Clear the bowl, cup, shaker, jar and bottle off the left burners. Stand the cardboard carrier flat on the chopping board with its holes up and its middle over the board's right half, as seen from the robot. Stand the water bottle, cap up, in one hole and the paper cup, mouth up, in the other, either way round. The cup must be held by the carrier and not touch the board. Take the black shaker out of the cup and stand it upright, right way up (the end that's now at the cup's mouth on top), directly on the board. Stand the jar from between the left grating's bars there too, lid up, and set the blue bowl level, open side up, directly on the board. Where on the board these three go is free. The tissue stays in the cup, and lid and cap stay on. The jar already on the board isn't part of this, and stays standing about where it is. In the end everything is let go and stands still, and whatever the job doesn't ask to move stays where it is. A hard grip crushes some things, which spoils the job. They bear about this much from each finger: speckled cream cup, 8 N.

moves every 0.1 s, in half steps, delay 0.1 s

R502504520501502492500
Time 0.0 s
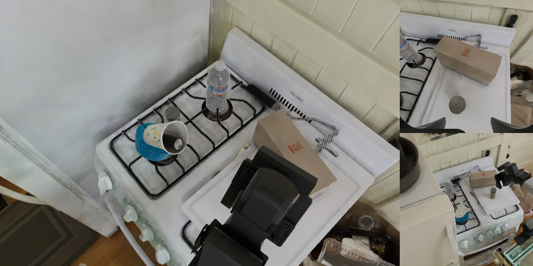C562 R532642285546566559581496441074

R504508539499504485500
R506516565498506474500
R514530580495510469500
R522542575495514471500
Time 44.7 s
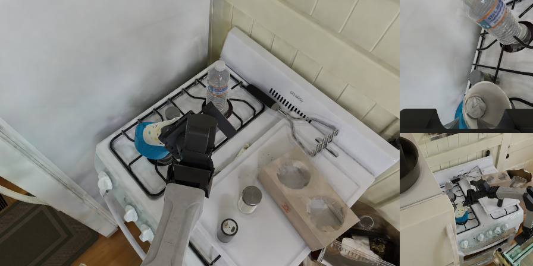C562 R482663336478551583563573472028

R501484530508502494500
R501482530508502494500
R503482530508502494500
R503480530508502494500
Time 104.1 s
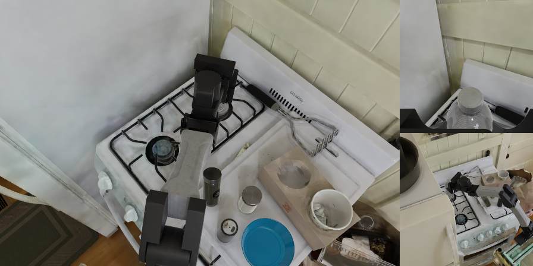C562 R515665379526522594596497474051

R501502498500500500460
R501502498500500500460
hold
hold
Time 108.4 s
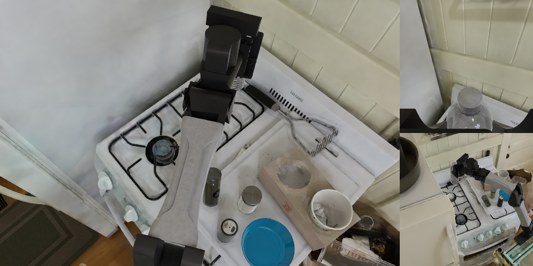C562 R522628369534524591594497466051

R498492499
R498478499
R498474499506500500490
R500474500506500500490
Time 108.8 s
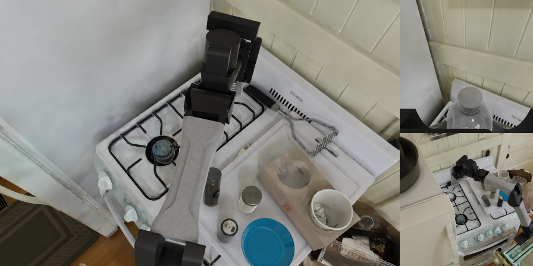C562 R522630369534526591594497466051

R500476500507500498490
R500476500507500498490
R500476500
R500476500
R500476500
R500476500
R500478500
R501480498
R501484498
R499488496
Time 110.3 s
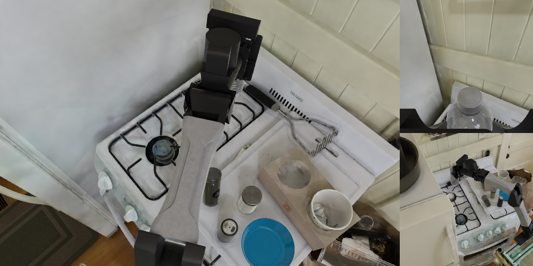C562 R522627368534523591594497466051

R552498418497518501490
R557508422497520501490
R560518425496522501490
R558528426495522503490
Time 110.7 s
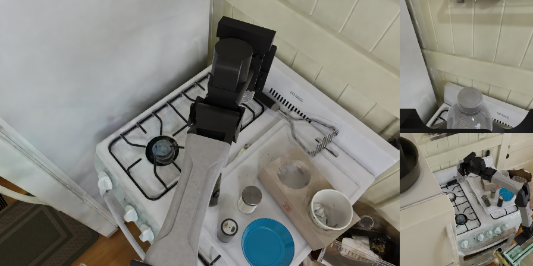C562 R530621355541520589591497459051

R553536427492520504490
R554536425492520504490
R556534424492522504490
R556530424495522503490
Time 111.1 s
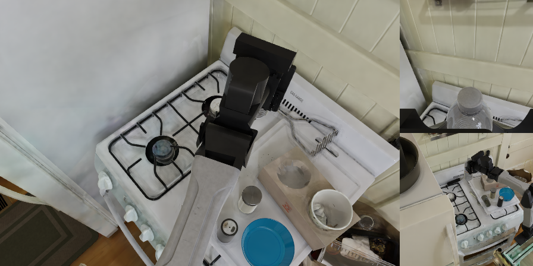C562 R537621343549521585587497451051

R556528424495522503490
R555530423494522504490
R554532425492520504490
R554536425492520504490
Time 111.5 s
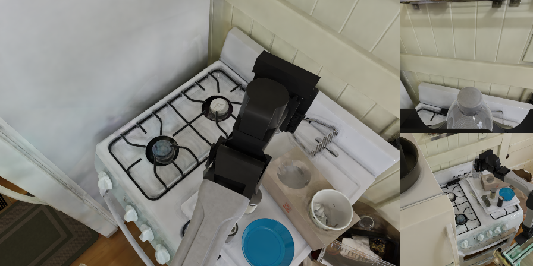C562 R545619331557519580582498442051

R555542423492520506490
R551546428490518505490
R535546452490514505490
R526556464489508507490
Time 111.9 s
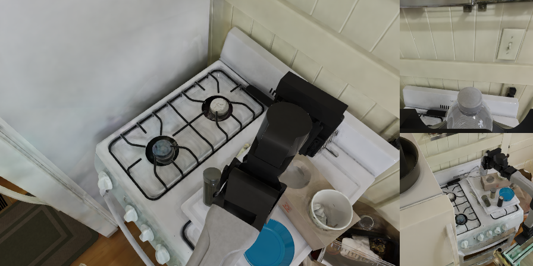C562 R554617319565518574575498434051

R522566471489506507490
R522574471489504507490
R523572474489504507490
R518560483491504508490
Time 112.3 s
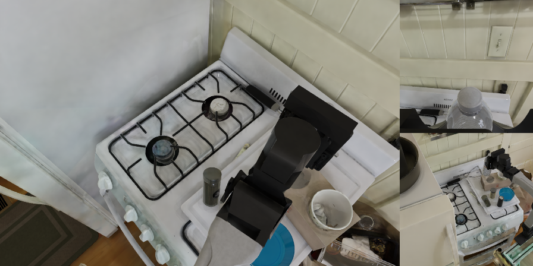C562 R556621314567520571573498432051

R512552489492502506490
R506550494494500504490
R507554492492498504490
R509558490492498506490
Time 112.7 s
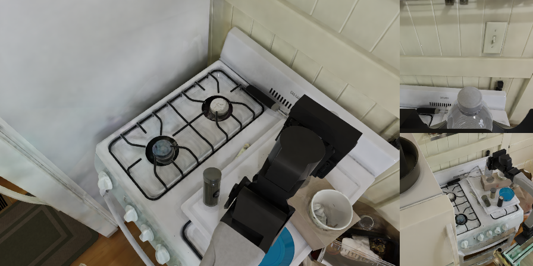C562 R557622312568519571573498431051

R512560489492500506490
R511560491492500506490
R506556496492498506490
R505548497492498504490
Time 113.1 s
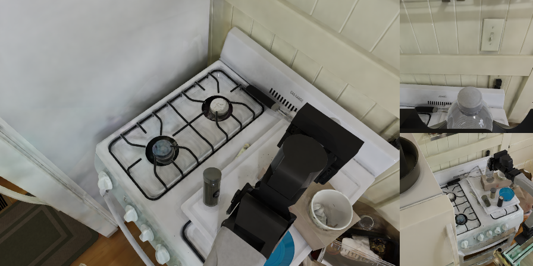C562 R559625311568520571572498431051

R502544501492498504490
R503542499492500504490
R503544499490500505490
R503546499490500505490
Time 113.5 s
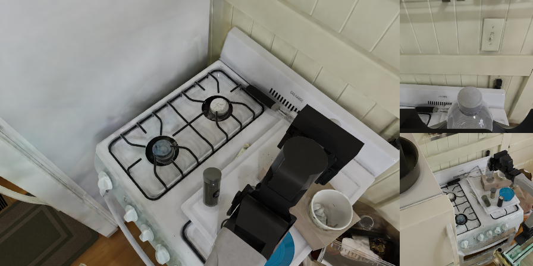C562 R559625311568519571573499431051

R503544499490500505490
R503536499492500504490
R504522501495500503490
R504512501
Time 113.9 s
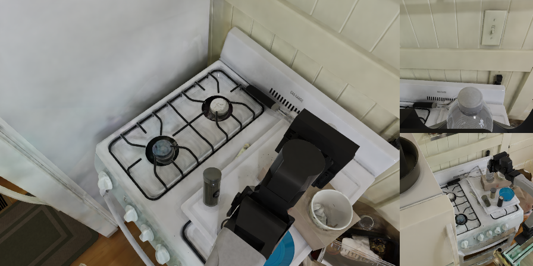C562 R559629310567523570573497431052

R503508503
R503506503
R503506503
R503506503
R503506503
R503506505
R501506503
hold
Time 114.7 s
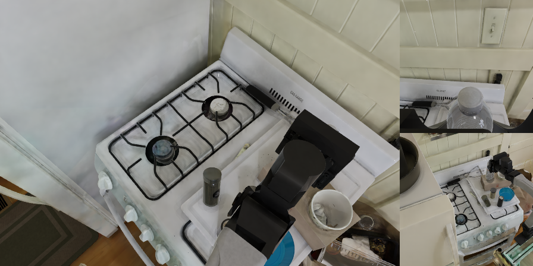C562 R559630310567524570573497431052

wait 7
R500502500
R500508500
R499514502
R499520502
R500526500
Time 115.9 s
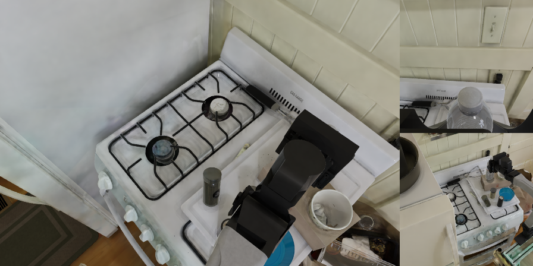C562 R559631311567523570573497431052

R500528500
R498526499
R500522500
R500520500
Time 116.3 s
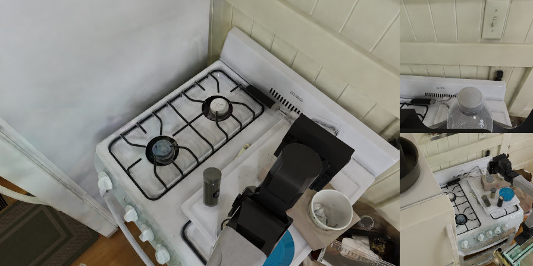C562 R559635311567524570573497431052

R500518500
R500520500
R500520500
R498522499
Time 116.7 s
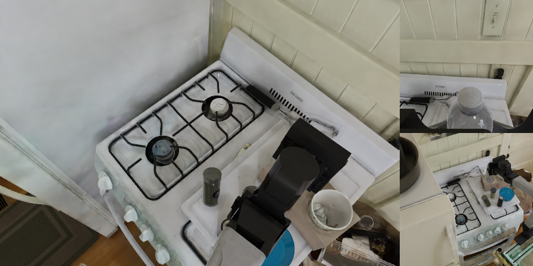C562 R559638311567524570573497431052

R498520499
R498520499
R498520499
R500520500
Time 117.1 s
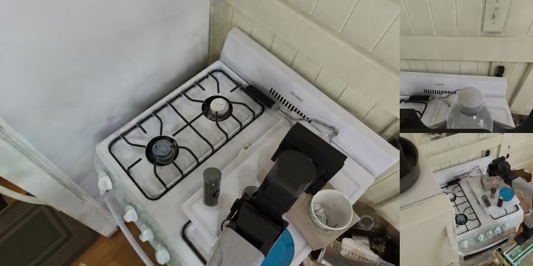C562 R559641310567524570573497431052

R500520500
R500522500
R500522500
R500524500
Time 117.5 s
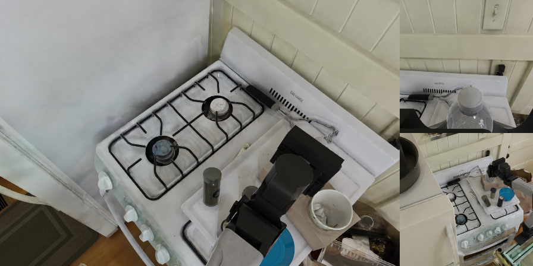C562 R559643310567523570573497431052

R500526500
R500526500
R500528500
R499530502
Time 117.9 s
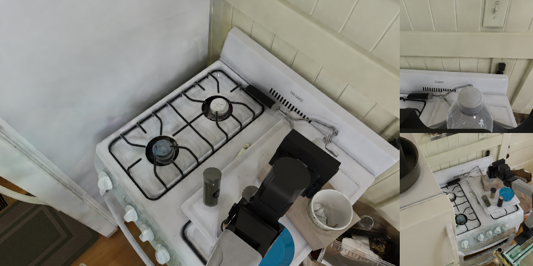C562 R559645310567523570573497431052

R499530502
R499532502
R499530502
R499530502
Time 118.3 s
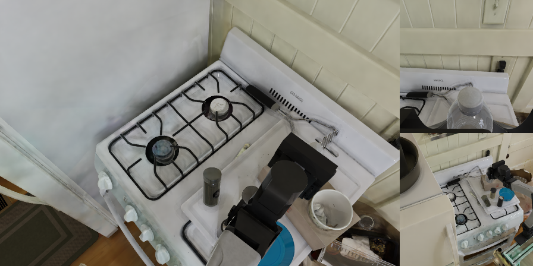C562 R559648310567523570573497431052

R499530502
R500532500
R500532500
R500532500
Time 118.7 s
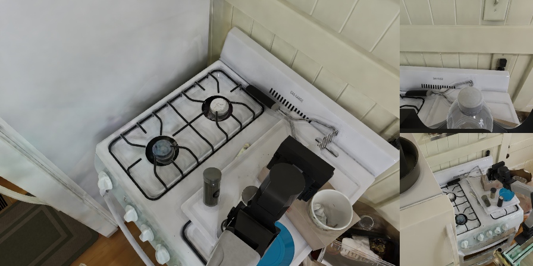C562 R559651310567523570573497431052

R499530502
R500530500
R500530500
R498538499
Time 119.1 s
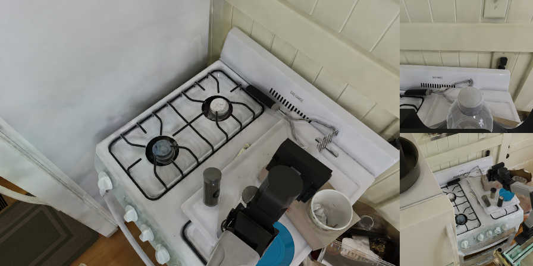C562 R559652310568521571573497431052

R498544499
R497550497494500504490
R497556497494500506490
R495556496491500508490
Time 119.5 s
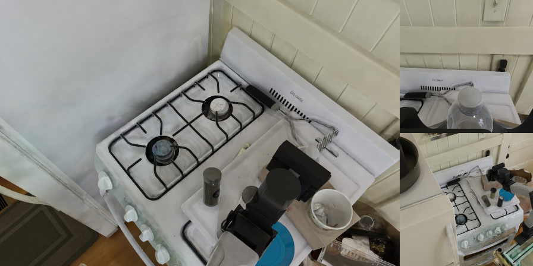C562 R559652311568518571573498431052

R495556496489500509490
R494556494489500509490
R494556494488500511490
R494556494488500511490
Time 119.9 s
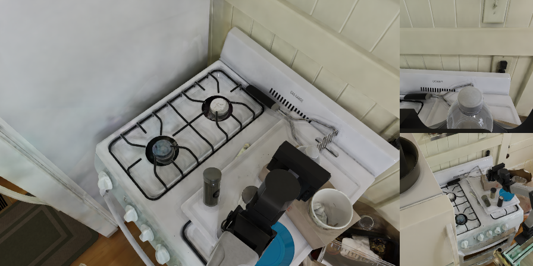C562 R560652311568517571573498431052

R494556494488500511490
R492556493488500511490
R492556491488500511490
R500500500500500500490
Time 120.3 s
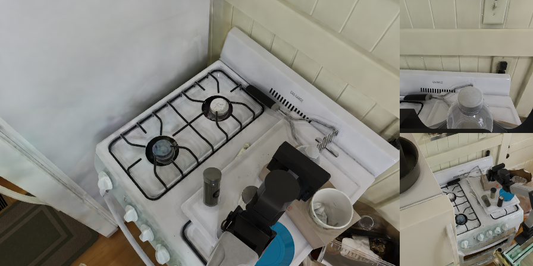C562 R560652311568515572573498431052

hold
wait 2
R501504503494500504490
R504504506491500508490
R506506508488500511490
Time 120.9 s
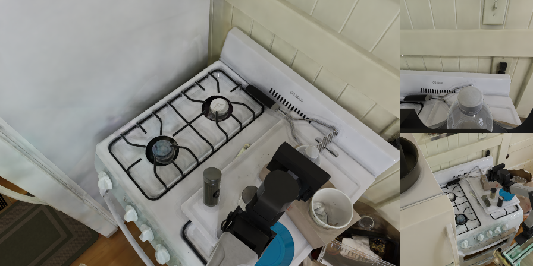C562 R560652312568515571573498431052

R508508509486500512490
R505508504488500511490
R500506500491500508490
R499506497494500506490
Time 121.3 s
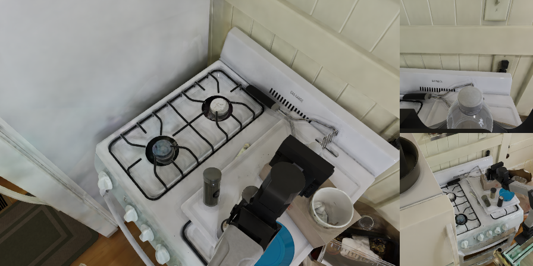C562 R561652313568520571573497431052

R499506497494500504490
R499506497494500504490
R499504497494500506490
R499506497494500504490
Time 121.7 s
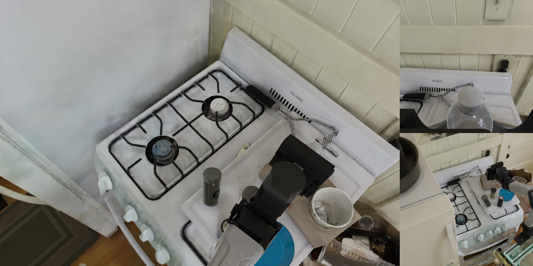C562 R561652313568521571573497431052

R497504497
R497504495
R497504495
R497504495
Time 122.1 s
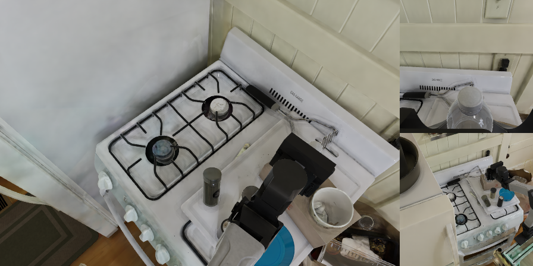C562 R561653313567522570573497431052

R497504497
R497504495
R499504497
R499504497
R499504497
R499504497
R499504497
R499504497
R499504497
R499504497
R499504497
R499504497
R499502497
R499504497
R499504497499500502522
R499502497499500502522
R499502497499500502521
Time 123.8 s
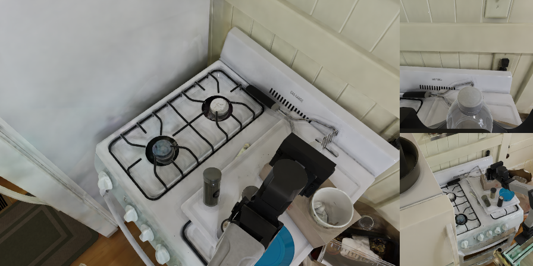C562 R561654312567526570573497431072

R501488504
R505474510509498492500
R507472511511498491500
R507472511511500491500
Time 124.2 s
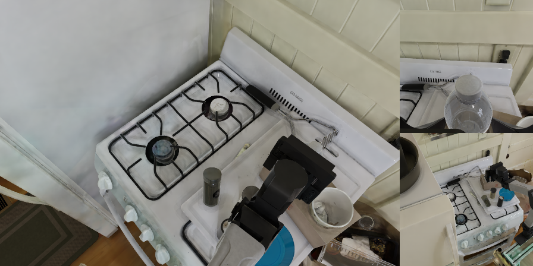C562 R560656312566529569573497432074

R508474509511500493500
R506480506508500494500
R489480490506500496500
R473480472
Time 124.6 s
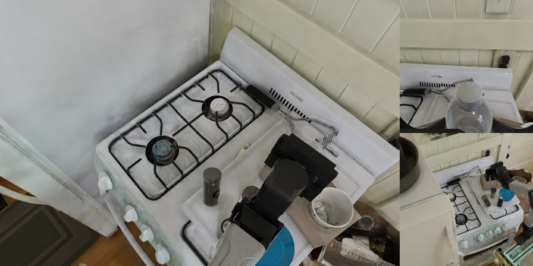C562 R561654313567524570573497432074

R455474452
R443464442
R456472454
R451482457492500506500
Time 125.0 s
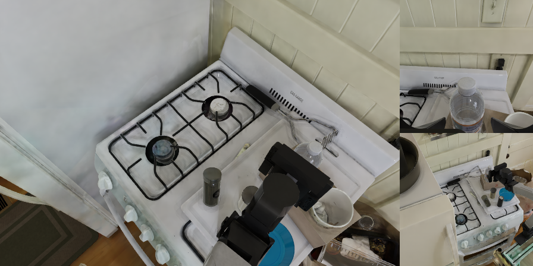C562 R554646304568518571573498432074

R444496459484500510500
R430504452477500513500
R416500460467500517500
R411500469455502521500
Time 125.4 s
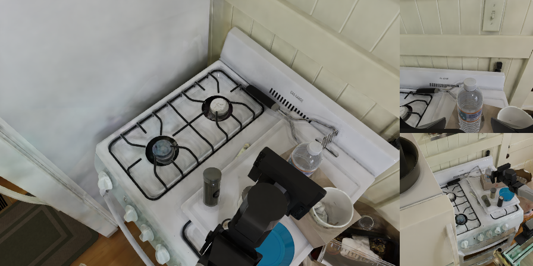C562 R545640299566522572574497433074

R435508481458504520500
R435508479453506521500
R432520471444508522500
R446528472450508519500
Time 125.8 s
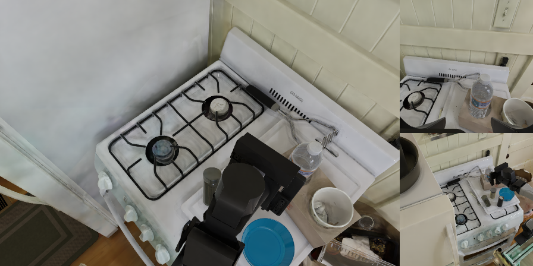C562 R534635300563536569576491435074

R433528474447506521500
R429534466440508522500
R418538473436508523500
R407544476434506523500
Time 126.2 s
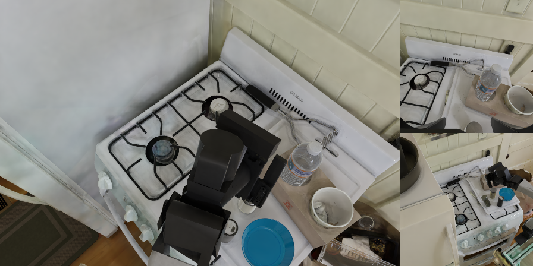C562 R523633303557554561578486439074

R409560468432506522500
R419566465431508519500
R443554460445508514500
R452546461450508511500
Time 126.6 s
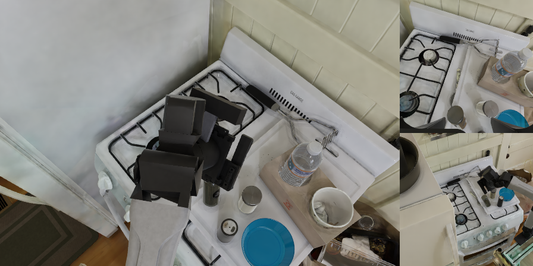C562 R509640305550574545581479445074

R459536464458508507500
R461526477464506507500
R464526480469504505500
R478528478473504504500
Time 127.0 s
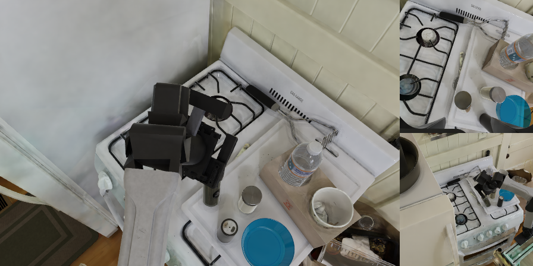C562 R503645304547582532581475447074

R486526479479502501500
R491522482483502501500
R491524489485500499500
R491530489485500499500
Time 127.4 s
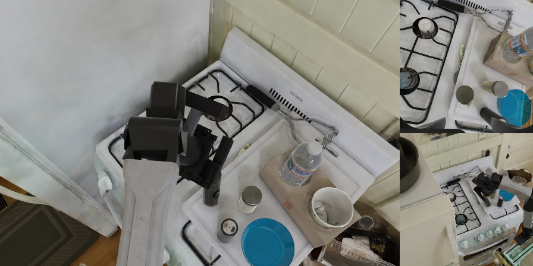C562 R502646303546584528581474447074

R490534491483500501500
R492534493485500499500
R493524496487500500500
R493520496490498499500
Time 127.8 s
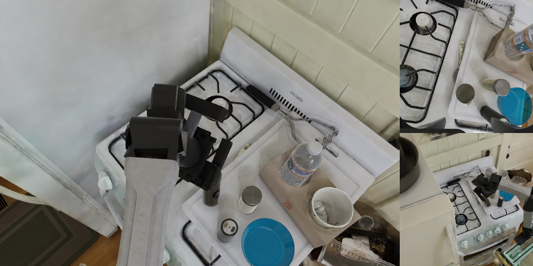C562 R502649302546585525581472448074

R492516498490498499500
R493514496492498499500
R493514496492498499500
R493514496492498499500
R494512498492500499500
R497510497492500499500
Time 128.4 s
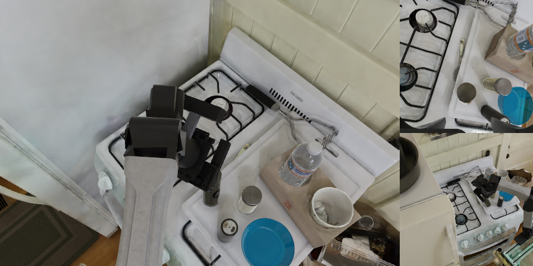C562 R501651302545586524581471449074

R500506494
R502498494
R502492494
R503492497
